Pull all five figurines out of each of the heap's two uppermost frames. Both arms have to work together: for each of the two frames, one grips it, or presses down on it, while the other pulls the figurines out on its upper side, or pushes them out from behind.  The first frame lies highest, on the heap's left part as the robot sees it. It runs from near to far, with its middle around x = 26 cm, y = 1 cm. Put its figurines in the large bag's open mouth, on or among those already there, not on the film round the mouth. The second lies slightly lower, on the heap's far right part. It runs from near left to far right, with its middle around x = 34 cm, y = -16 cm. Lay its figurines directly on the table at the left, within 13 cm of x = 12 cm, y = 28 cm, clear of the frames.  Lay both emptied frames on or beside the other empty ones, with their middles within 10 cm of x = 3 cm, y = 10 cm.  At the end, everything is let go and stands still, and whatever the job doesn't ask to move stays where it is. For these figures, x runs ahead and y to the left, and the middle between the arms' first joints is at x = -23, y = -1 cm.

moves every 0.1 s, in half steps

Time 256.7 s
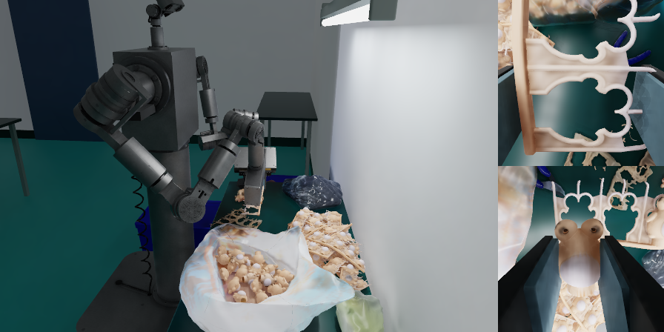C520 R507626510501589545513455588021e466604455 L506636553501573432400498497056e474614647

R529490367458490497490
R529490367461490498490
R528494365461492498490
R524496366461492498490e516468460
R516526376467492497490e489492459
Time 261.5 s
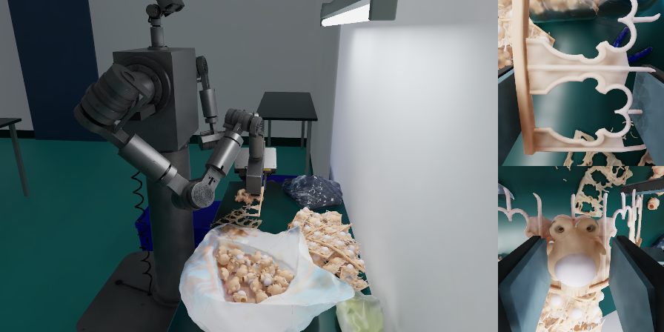C520 R507629538501588547511453588034e469602469 L507637553501574432400498497056e473614647

R502506498
hold
hold
hold
R500500500500500500467
R500500500500500500467
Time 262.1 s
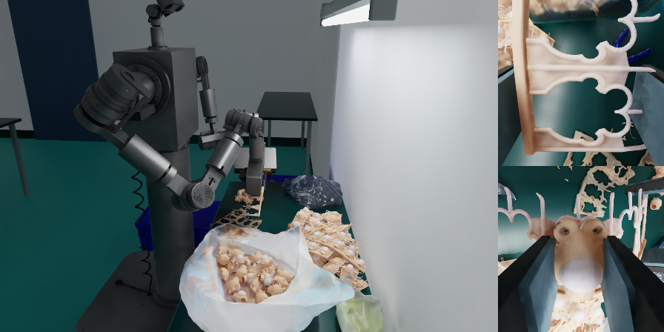C520 R507630538501588547512453588024e469602469 L507637553501573432400498497056e473614647

R500500500500500500478
R500500500500500500478
R500500500500500500478
R498484492
R499470484
R499456459496500499490
R498448433493500497490
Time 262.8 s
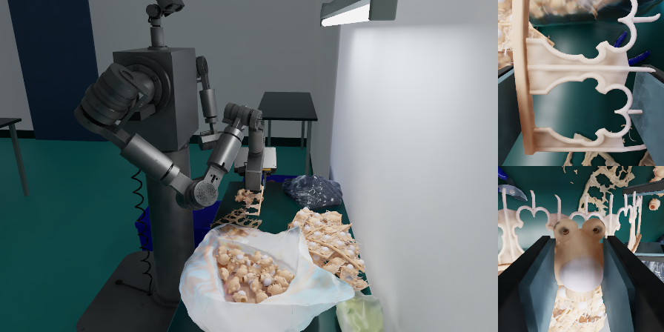C520 R506623532501589545511455589024e471600466 L506636553501573431400498497056e473614647

R497468402487498499490e520480442
R495494382481496498490e508486433
R495504372477496499490 L503508512
R493504373477496499490 L505516523
R493504373477498499490 L513532550498498500490
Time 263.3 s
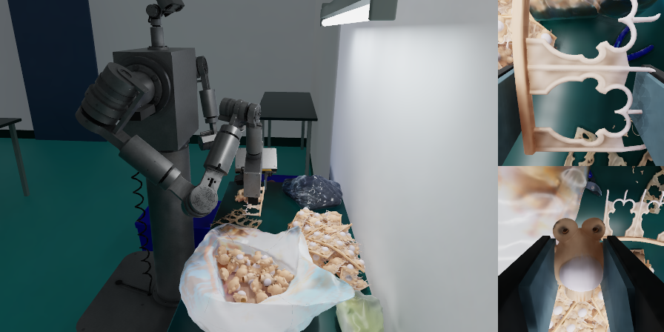C520 R504621500500596528507472596024e472596449 L508638556501573431400498497056e472615651

R491506373477498499490 L516548572496496501490
R493504373479496498490e479496441 L520562592496496501490
R493504371479496498490e477494440 L521566598496496501490
R489510375480498500490 L522566602498494500490e462500582
R489516373478498501490 L522566600498494500490
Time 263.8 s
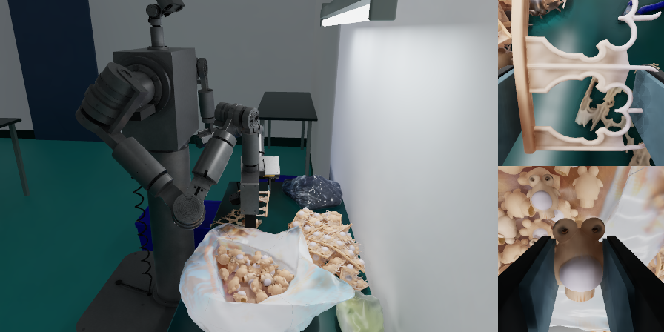C520 R502623467500600509503491600024e466595433 L513653580503569428400498493056e464616671

R486544388482498500490 L518576584
R483570401487498499490 L513584571500496500490
R479578431492500502490 L507578543
R480576455 L501572522
R487554476 L500548508
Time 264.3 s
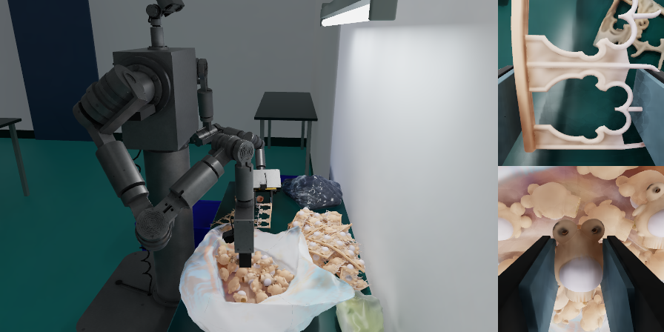C520 R498640448500600500502500600024e451597421 L516673593505569428400498491056e460615680

R491534486 L498530502
R497516495e487512505 L500514500
R498504498e495508507
hold
hold
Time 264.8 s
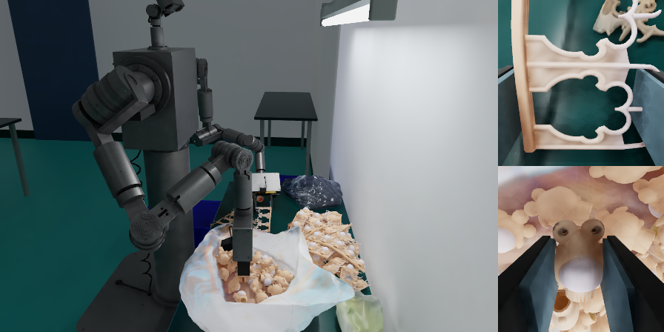C520 R498643446501600500502500600024e448599421 L515676593505569428400498491056e460615679

hold
R500500500500500500514 L500500500500500500518
R498500500500500500510 L500500500500500500518
R498500500500500500506 L500500500500500500514
hold
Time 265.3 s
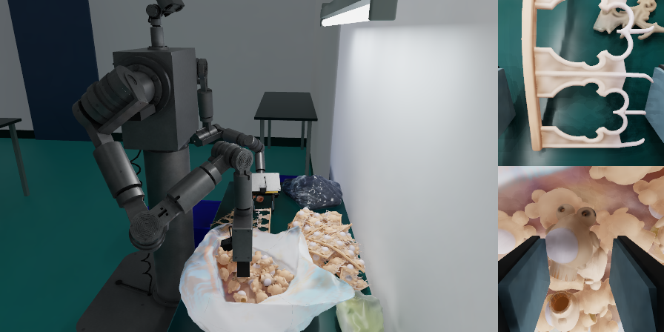C520 R498643446500600500502500600035e448599421 L515676593505569428400498491073e460615679

hold
hold
hold
R505486505 L499484506
R510474510 L501468512
R524444526 L501440516500502498500
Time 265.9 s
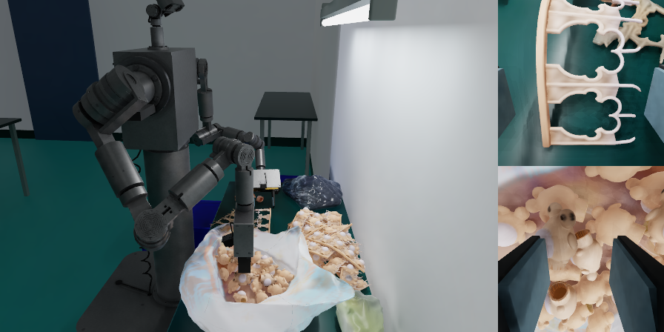C520 R499639448500600499503501600035e452597422 L516670593505568427400498492073e460615680

R534418536 L501416516499504496500
R556416551503490493500 L512410479501510485500
R571424564502482491500 L518410441502516479500
R582454574504472489500 L519406418499518476500
R589482581505464485500 L523408417499518476500
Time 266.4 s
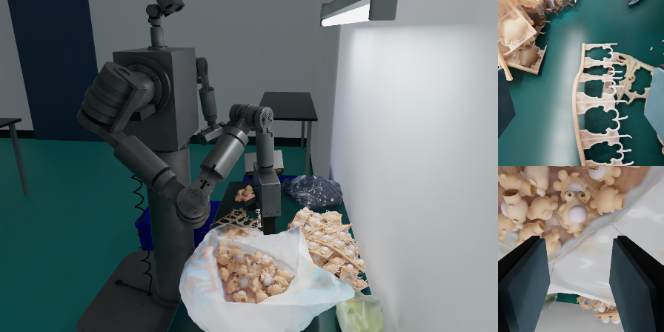C520 R516622464506600503486498599035e472589432 L518647583507568427401513504073e468613678

R589500581503460485500e542488554 L519420426500516480500
R589506581503460485500e537490557 L517434439500514482500
R590510583505460485500 L512456459499510488500
R589510581505460485500 L507472474498506492500
R589514579505460485500 L504488489
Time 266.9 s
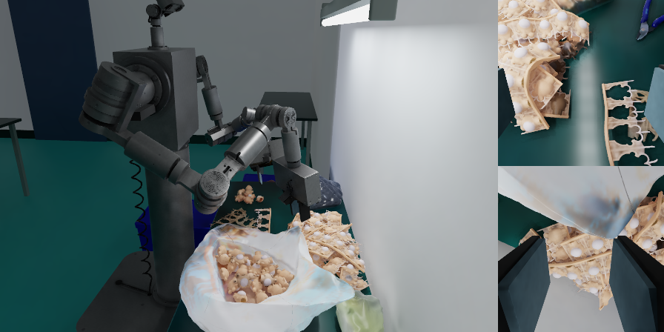C520 R540625486518598512450499586035e481585445 L522635571508567426404525512073e478611669

R587518579505460485500e526488562 L501496496
R576544567503470487500e516500564
R564570562502478491500
R541576538499488496500
R524570524
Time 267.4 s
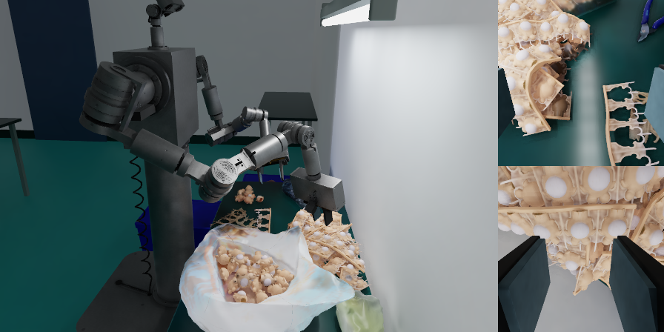C520 R557638500525595518433503574035e485583458 L522634571508567426404525513073e478611668

R513550512
R506530507
R503514503
R500504500
hold
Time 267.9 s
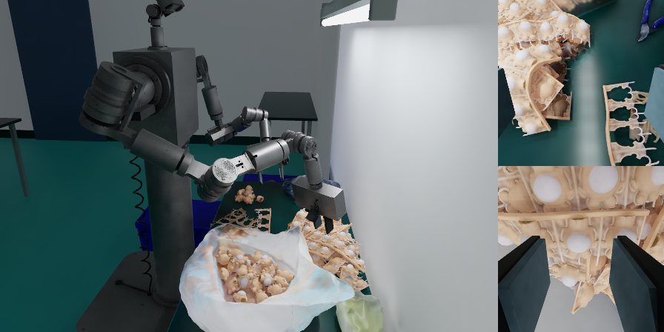C520 R558644501524595518433503574035e485584462 L522634571508567426404525513073e478611668

hold
R508516509502496500500
R517530515502494498500
R517532513502496498500
R515528511502496500500
R508516507
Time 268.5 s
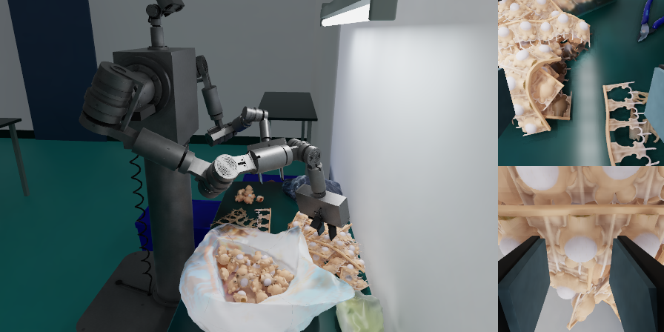C520 R562651504524595520430503571035e485583466 L522634571508567426404525513073e478611668

R502504502
hold
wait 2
R505510503
R508520509498500498500
R506516507
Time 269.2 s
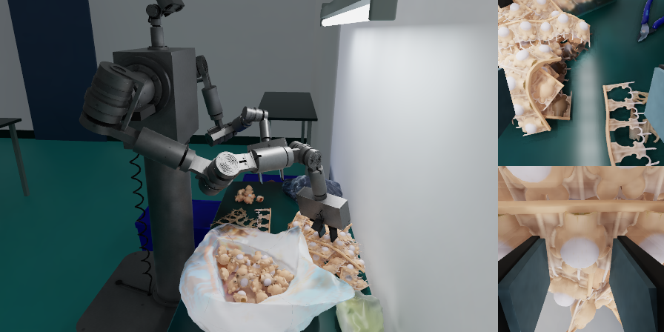C520 R563654505525595520430503571035e486583469 L522634571508567426404525513073e478611668

R503512503
R502506500
hold
hold
hold
